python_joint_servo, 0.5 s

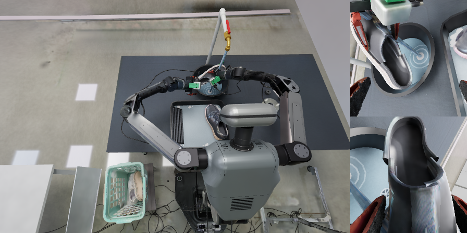R joints 37 156 -83 -30 -52 -50, 583 -11 235, 47 49 -73, 55 48 68, 60. L joints -38 130 -66 -2 36 49, 484 116 274, 29 -74 -61, -85 10 -52, 91. Camera -67 288 1166, 36 -2 -93, -6 -100 0
right.servo_j([0.647, 2.727, -1.454, -0.517, -0.913, -0.867])
right.gripper.move(0.060)
left.servo_j([-0.667, 2.266, -1.150, -0.035, 0.620, 0.848])
left.gripper.move(0.091)

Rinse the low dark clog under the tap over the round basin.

right.servo_j([0.606, 2.557, -1.271, -0.320, -0.613, -0.471])
right.gripper.move(0.021)
